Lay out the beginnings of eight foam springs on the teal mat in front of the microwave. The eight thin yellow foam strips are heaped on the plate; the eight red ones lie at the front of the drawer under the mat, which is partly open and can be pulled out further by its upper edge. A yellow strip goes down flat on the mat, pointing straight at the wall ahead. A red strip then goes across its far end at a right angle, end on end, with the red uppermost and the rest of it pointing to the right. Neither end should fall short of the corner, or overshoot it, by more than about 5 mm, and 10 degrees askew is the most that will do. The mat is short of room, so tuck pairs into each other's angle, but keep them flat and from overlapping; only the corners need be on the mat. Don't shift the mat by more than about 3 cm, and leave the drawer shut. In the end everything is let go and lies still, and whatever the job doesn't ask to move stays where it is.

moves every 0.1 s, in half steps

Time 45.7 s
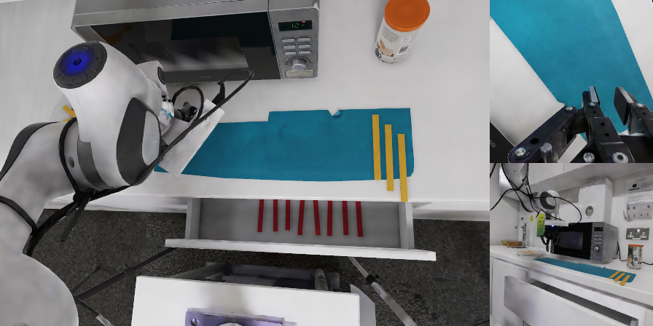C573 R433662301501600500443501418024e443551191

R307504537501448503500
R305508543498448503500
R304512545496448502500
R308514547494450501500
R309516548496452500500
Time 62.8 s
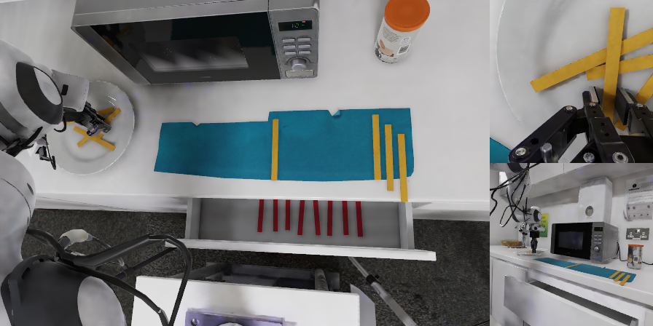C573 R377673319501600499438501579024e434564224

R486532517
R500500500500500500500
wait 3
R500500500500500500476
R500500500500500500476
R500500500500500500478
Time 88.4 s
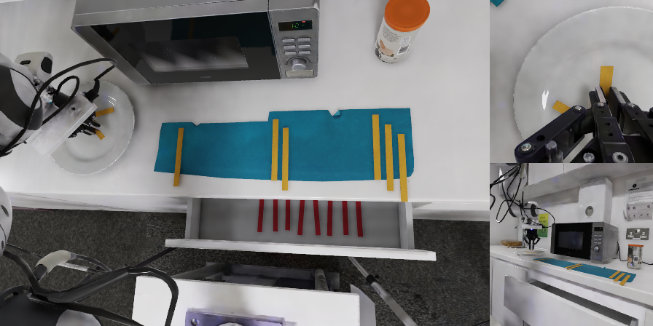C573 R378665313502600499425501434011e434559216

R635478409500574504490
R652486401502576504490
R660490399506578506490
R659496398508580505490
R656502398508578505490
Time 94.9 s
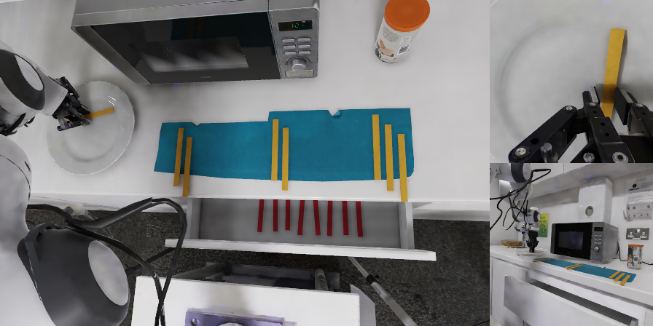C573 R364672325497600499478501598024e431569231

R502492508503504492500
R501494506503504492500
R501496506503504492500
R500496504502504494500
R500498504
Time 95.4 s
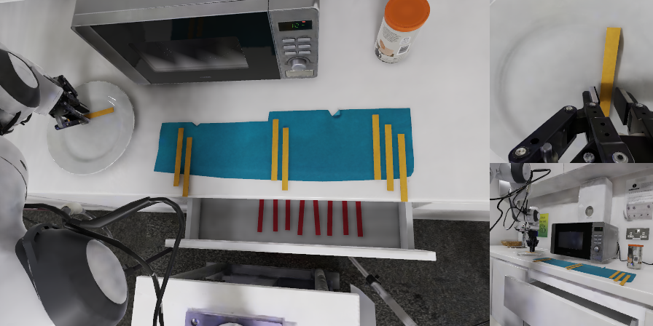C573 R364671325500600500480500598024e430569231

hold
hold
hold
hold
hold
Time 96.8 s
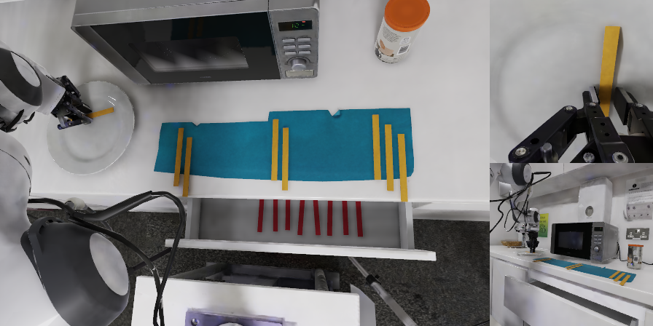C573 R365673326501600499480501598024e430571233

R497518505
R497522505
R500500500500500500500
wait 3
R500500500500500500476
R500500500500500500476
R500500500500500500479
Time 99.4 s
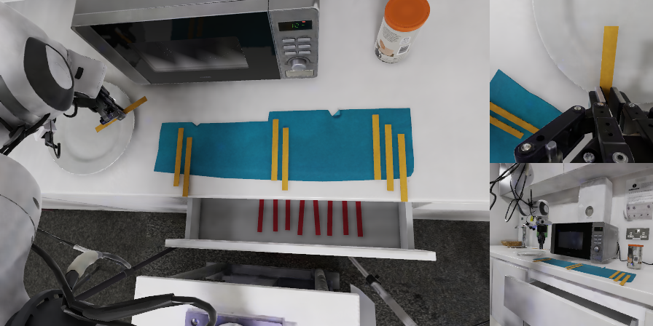C573 R398663320503600497446504584011e439559217

R682500413504440505490
R683500416506438506490
R682500417507438504490
R681500419508438505490
R677500421508438505490
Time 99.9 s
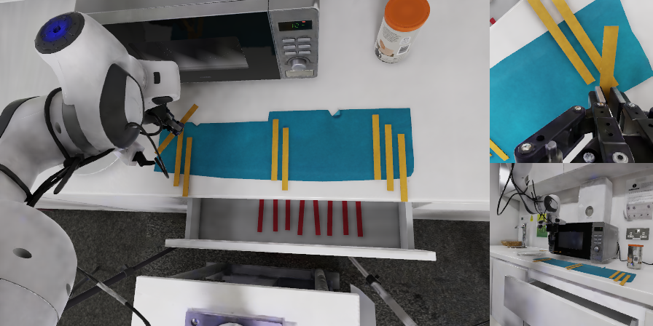C573 R433663309502600496419504559011e444553200

R676500423508438505490
R674500426508438505490
R670500429508440505490
R669506430508442505490
R667510434508444505490
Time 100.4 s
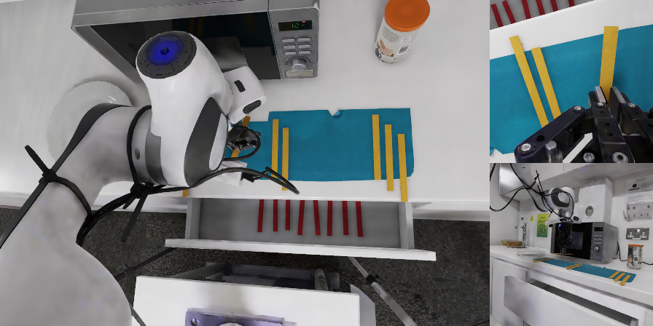C573 R464662298501600496404502529011e446551191

R656528439508452503490
R645542446508458503490
R611552457507470500490
R582560469506480499490
R549556484507488497490
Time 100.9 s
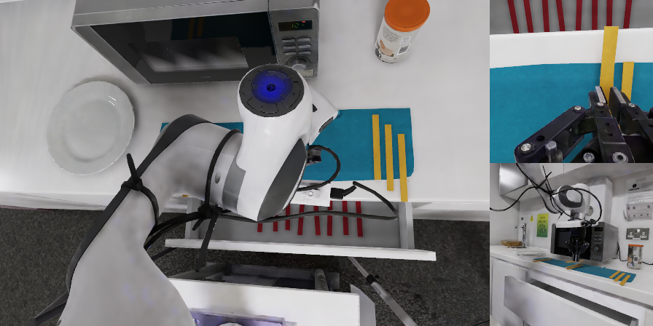C573 R490668288499600498400499508011e450551190

R528550494505490496490
R516536498505492496490
R510522499505494496490
R510512499505494496490
R510508499507494497490
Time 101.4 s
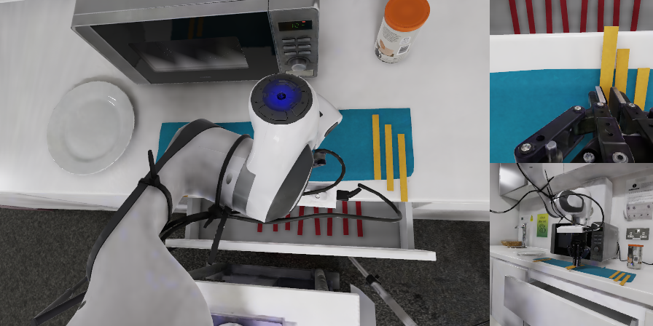C573 R492673288499600497400499507011e451551192

R508508498507494497490
R509508497507494497490
R508508495504496498490
R506504494
R502500497
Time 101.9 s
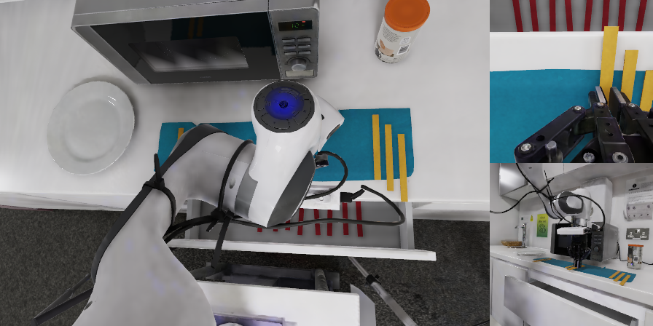C573 R493674288500600500400500505011e452551192

hold
R497496498
R497496498
R498496499
R499496497
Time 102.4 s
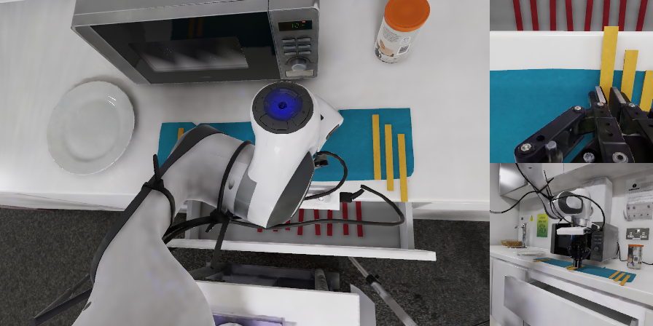C573 R493674288500600500400500504011e451551192

hold
hold
hold
hold
hold
hold
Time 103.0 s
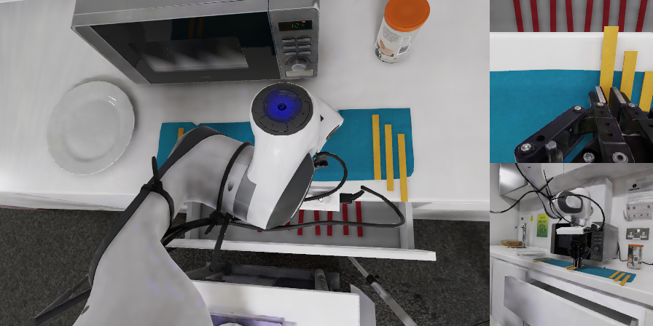C573 R493674287500600500400500504011e451551192

R500500500500500500514
R500500500500500500514
R500500500500500500514
R500500500500500500506
hold
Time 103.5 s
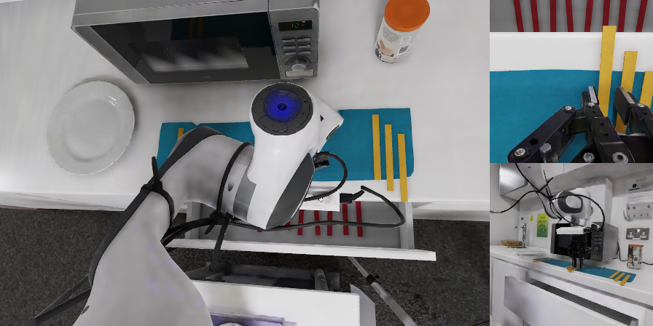C573 R493674287500600500400500504026e451551192

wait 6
R506488494
R512474489
R544470454
R575468420
R606470383
R623470361
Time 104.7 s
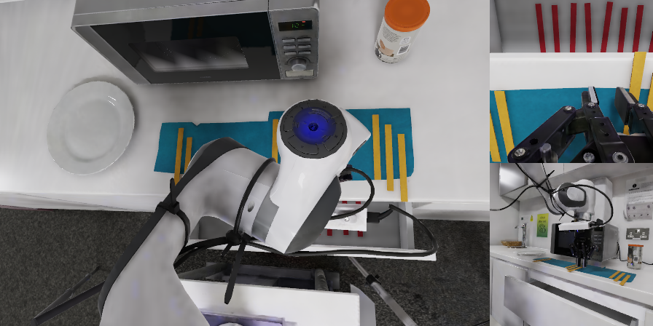C573 R505669278501600501400501505026e451551186

R622482355
R614492360
R582540391
R554582420
R525618457
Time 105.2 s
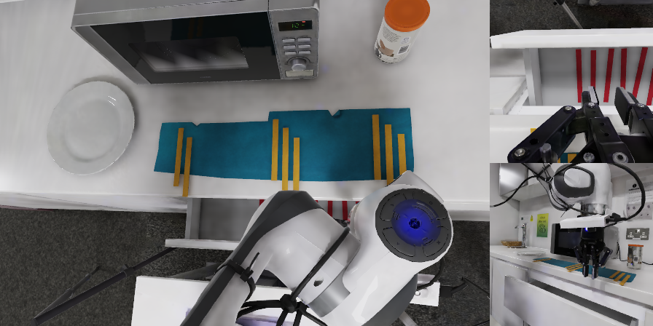C573 R524673255500600501400500506026e451551180

R513642480
R509634487
R507616485
R510578485
R510548485
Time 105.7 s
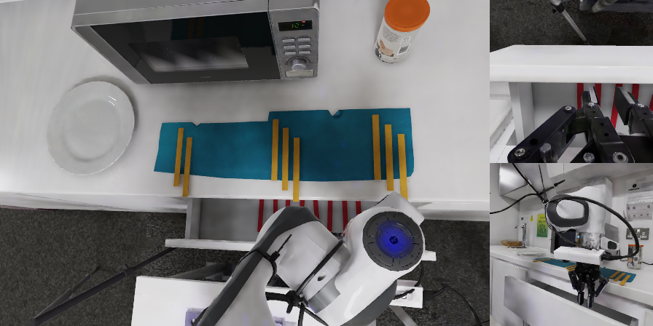C573 R524692250501600499400501504026e458551189

R511522483
R509510482
R507506471
R504506457
R503506433
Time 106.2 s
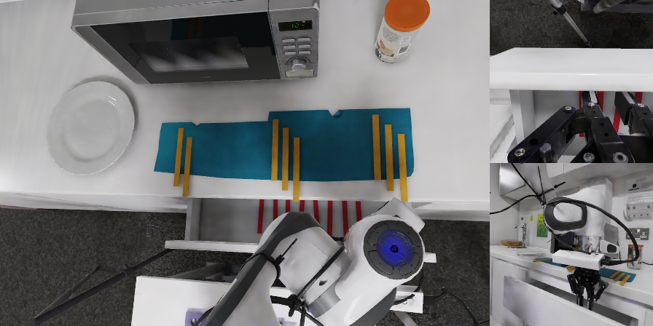C573 R524694247501600499400501504026e459552189

R501506413
R500504397
R498504389
R498502399
R496502414
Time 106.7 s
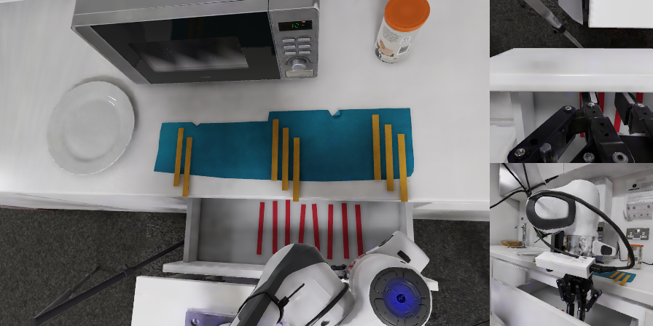C573 R524695234500600499400500504026e456551182

R498500444
R499500468
R501500484
R503500492
R503500492
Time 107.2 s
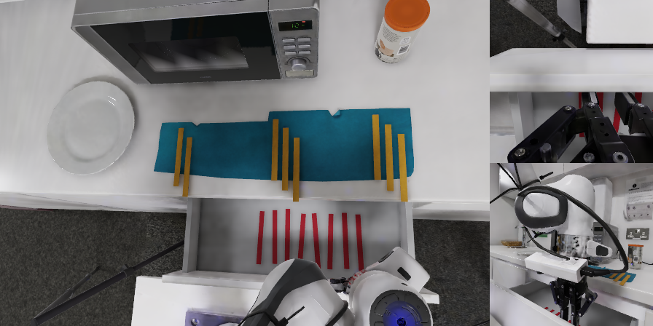C573 R523695228500600500400500505026e454551178

R503500492
R503500492
R504500493
R504500493
R503500495
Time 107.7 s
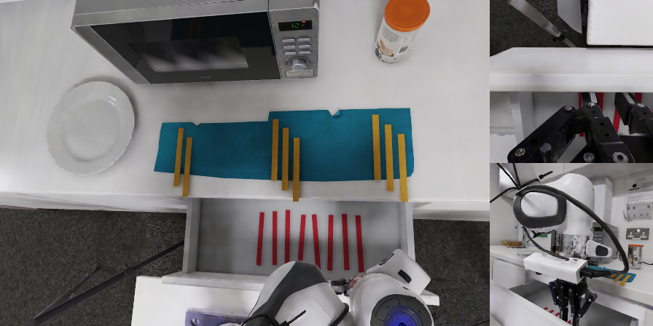C573 R524695227500600500400500504026e454551178

hold
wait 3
R489502514
R477504528500502500500
R439510561500506500500
R405514596500512500500
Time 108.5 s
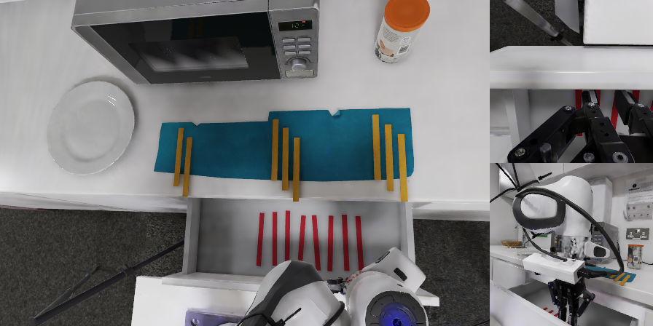C573 R521696229500600500400500505026e453551178

R364520615500516500500
R338526619500518500500
R320530598496520502500
R310534577491522506500
R308540557488522507500
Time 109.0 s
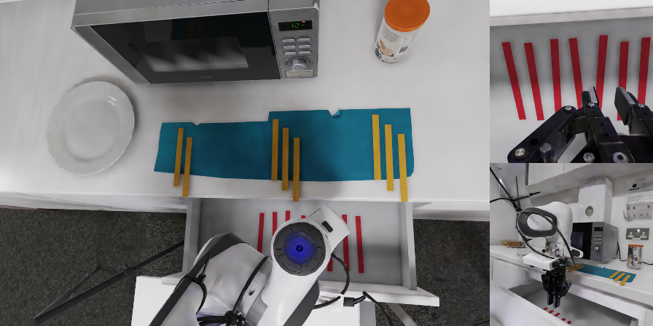C573 R495700245500600497401500510026e451550182

R308544547488522504500
R339564536492520502500
R370584528498518499500
R419596519506516499500
R453604510508514498500
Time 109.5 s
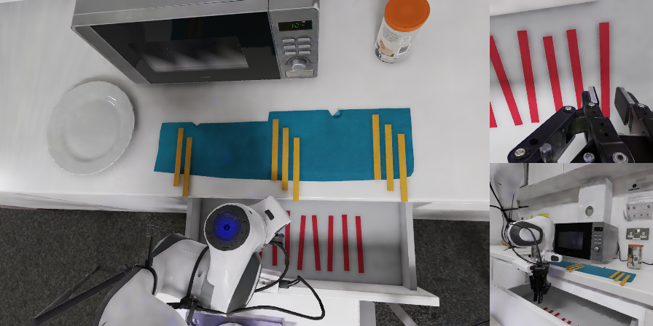C573 R468709252500600496401501517026e449551192

R475590505507512500500
R482574505506510502500
R484550506502508501500
R487532509
R491520511
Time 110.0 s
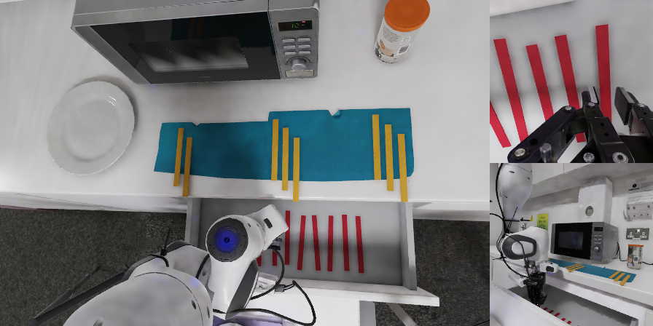C573 R466720251501600500402501521026e453555208

R491512513
R491510513
R491512513
R491512511
R494510506
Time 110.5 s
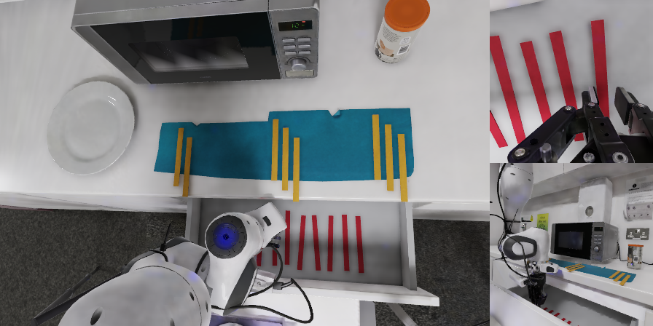C573 R465721252500600500402500522026e453556210

R498508503
hold
hold
hold
R498496499
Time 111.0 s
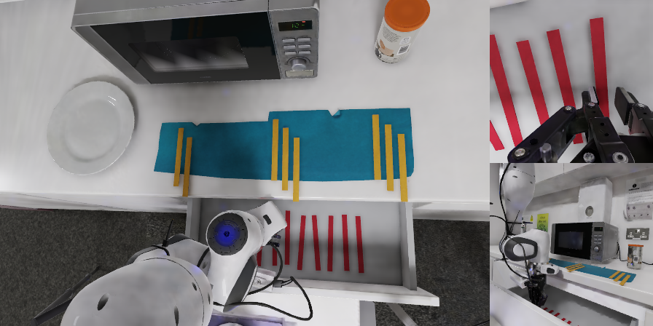C573 R465722253500600499402500522026e454556212

R498496499
R498496499
R498496499
R499496497
R499496497
R501496498
R501496498
R501496498
R501496498
R501496498
R502496497
R500498496
R500498496
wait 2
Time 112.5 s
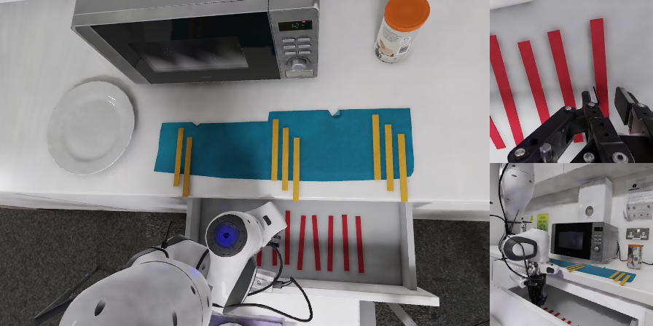C573 R465721252500600500402500522026e453556211

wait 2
R501504503
R501508506
R501510506
R501514506
R501516506
R501520506
R501522506
R501524506
R501526506
R503528507
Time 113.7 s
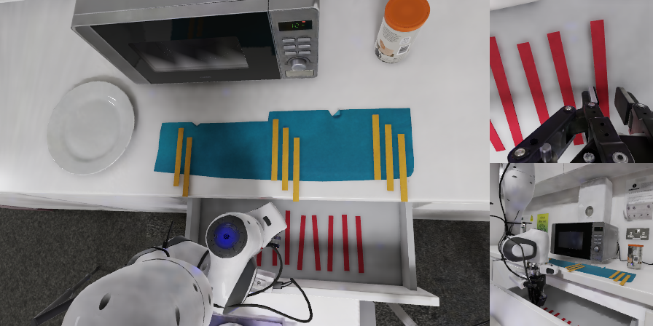C573 R465722252500600500403500522026e454557212

R502528508
R502528508
R501528510
R502528511
R502528511
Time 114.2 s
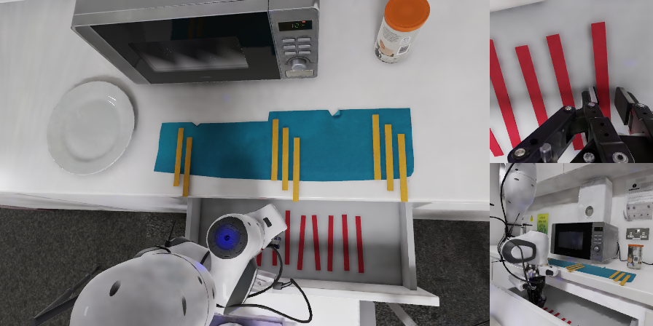C573 R465724252501600500403501522026e455558214

R502530511
R502532511
R500500500
hold
hold
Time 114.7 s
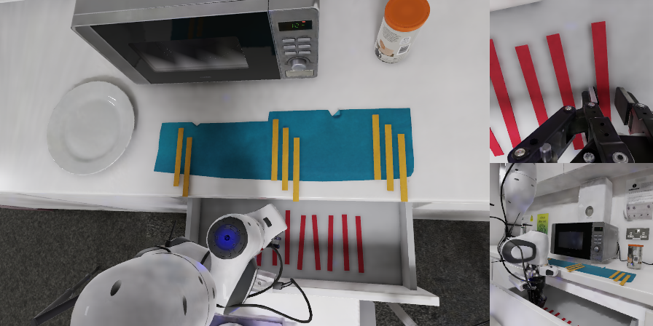C573 R465724252501600500403501522026e455558214

hold
R500500500500500500474
R500500500500500500475
R500500500500500500477
R498500499500500500486
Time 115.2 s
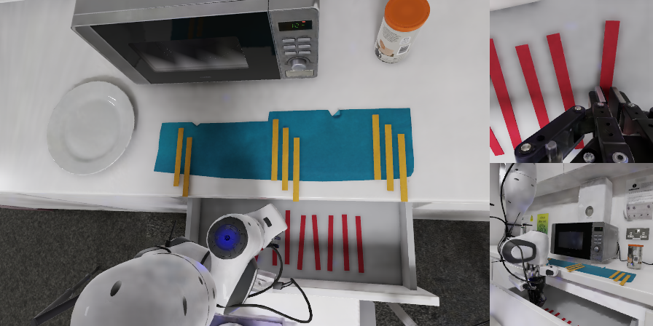C573 R465724252501600500403500522011e455557214

R498500499500500500489
R498500499500500500489
R498500499500500500489
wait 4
R500484500494502501490
R500468500492504502490
R500422500483524504490
R500378507479544503490
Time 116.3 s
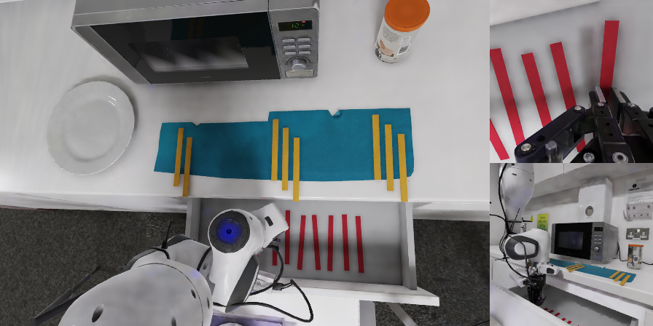C573 R465721250499600495403500524011e453556210

R499338513484570499490
R497314515490586493490
R495308508500596488490
R495310504509600487490
R490312505519586486490
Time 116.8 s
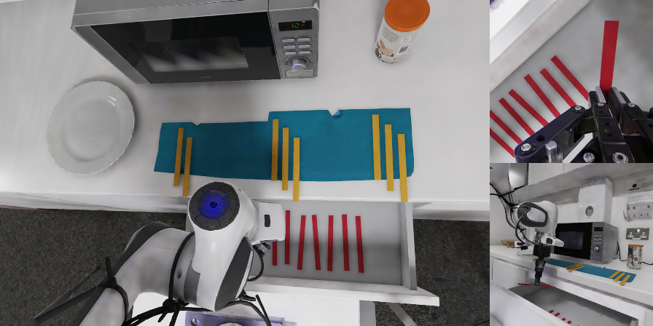C573 R465689252497599489431506572011e444552169

R481314507525572487490
R465340539522562492490
R453368570515558495490
R443420618507556500490
R438464655500554504490
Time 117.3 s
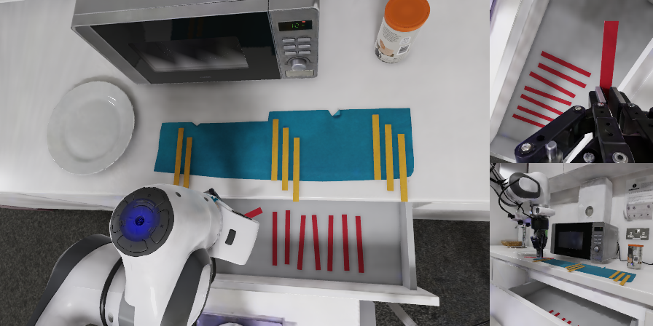C573 R461664259503600503459499591011e435560145

R434500684495552508490
R434522705493550510490
R433536719492550512490
R432540723494548513490
R439546706495542511490
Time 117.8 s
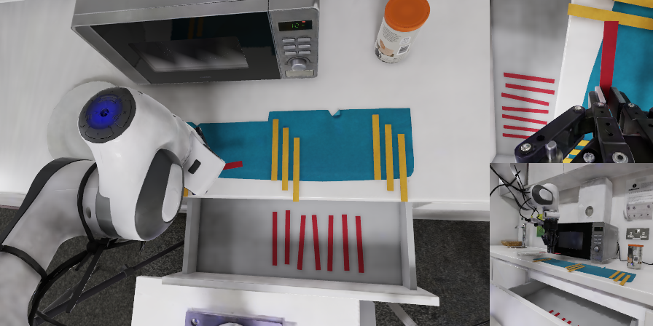C573 R449662290503600502490498600011e439551177

R449550686496538509490
R462560644496526507490
R472564610498516506490
R480560575500510504490
R485554552501506503490
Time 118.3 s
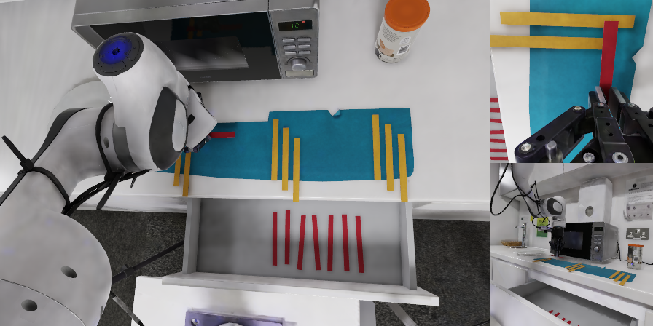C573 R444670308501600499502501600011e445552199

R488538540
R488524533
R489516531
R490514530
R492514528
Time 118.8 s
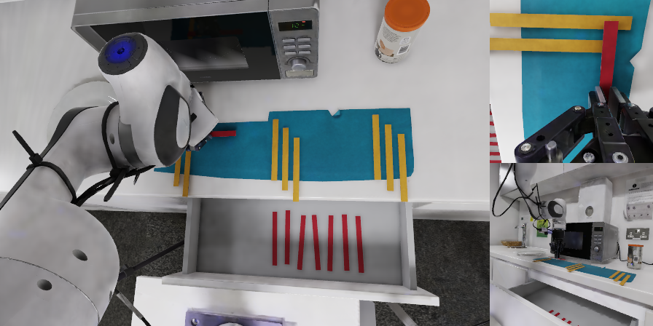C573 R444672309501600499503501600011e446553202

R490516527
R491516525
R493512519
R495508511
R498502503
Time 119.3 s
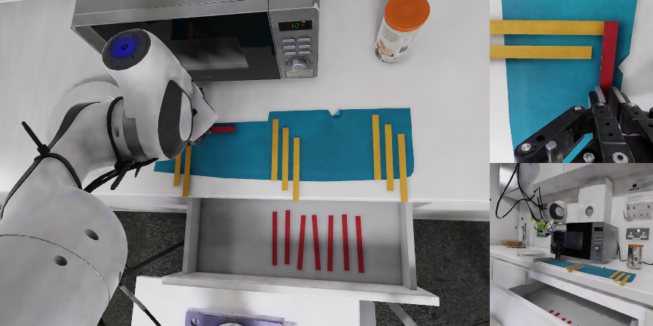C573 R443674313500600500504500600011e447554206

hold
R499496497
R500494496
R500496496
R502496494
R502496494
R502496494
R503496495
R503496495
R502498494
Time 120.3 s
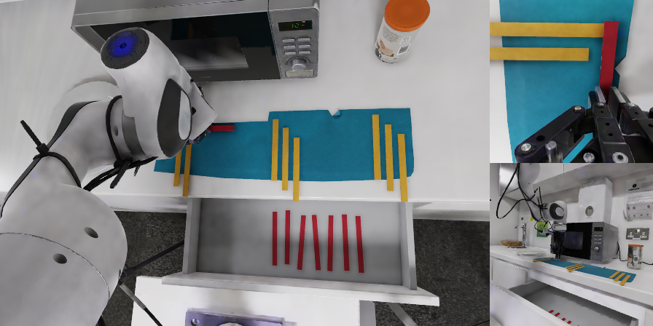C573 R443673313500600500504500600011e447554206

R502500494
R503502492
R502502494
R502502494
hold
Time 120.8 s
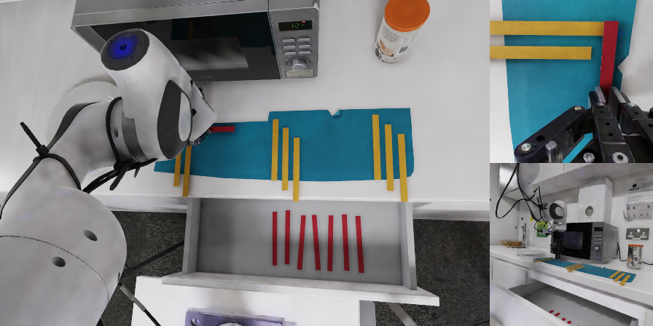C573 R443674312500600500504500600011e447554206

hold
hold
hold
hold
R499500502500500500515
R499500502500500500515
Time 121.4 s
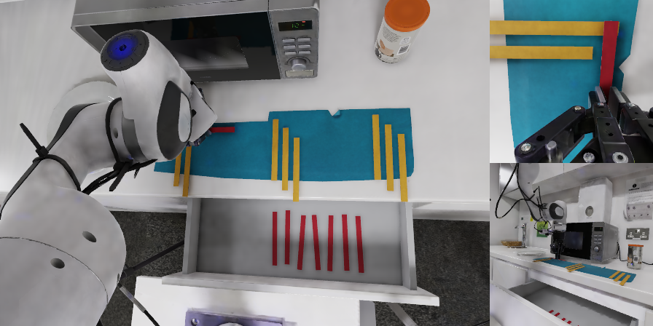C573 R443674312500600500504500600011e447554205

R499500502500500500514
R499500502500500500506
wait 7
R504486493500498500500
R507474485500494500500
R527468439499474502500
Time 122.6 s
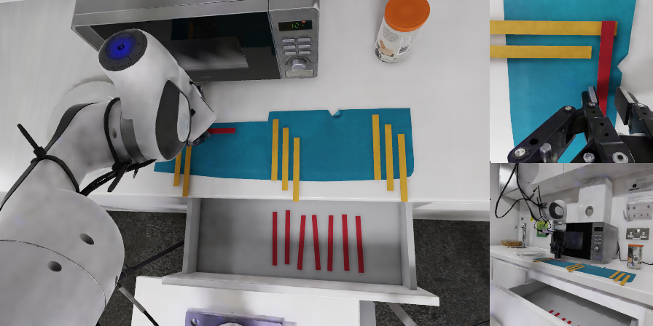C573 R443672312501600501503499600026e446553203

R545468393499456502500
R563470343498440503500
R574468312498430503500
R576466297501424503500
R573466290501422503500
